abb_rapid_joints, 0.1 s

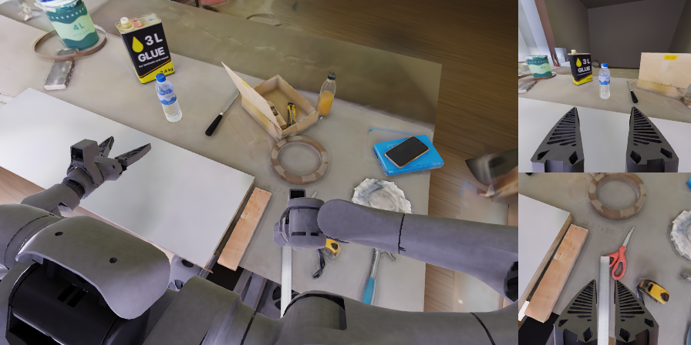R joints 58 -65 -152 -156 136 -13 -59, 308 -143 60, 27 9 -96, 35 -94 1, 43. L joints 138 8 -40 -156 -41 25 3, 363 432 145, 92 17 -36, 18 -98 0, 119. Camera 1 -173 836, 51 21 -83, 40 -92 1
T_ROB_R: MoveAbsJ [58.4,-64.7,-152.2,-156.2,136.5,-12.7,-59.5], vmax, fine, tool0;
T_ROB_R: g_MoveTo 42.6;
T_ROB_L: MoveAbsJ [137.8,7.9,-40.5,-156.1,-40.9,25.0,2.5], vmax, fine, tool0;
T_ROB_L: g_MoveTo 119.0;

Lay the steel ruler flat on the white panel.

T_ROB_R: MoveAbsJ [60.5,-60.8,-156.0,-156.0,136.1,-9.0,-56.7], vmax, fine, tool0;
T_ROB_R: g_MoveTo 42.8;
T_ROB_L: MoveAbsJ [137.8,8.0,-40.5,-156.1,-40.9,25.0,2.6], vmax, fine, tool0;
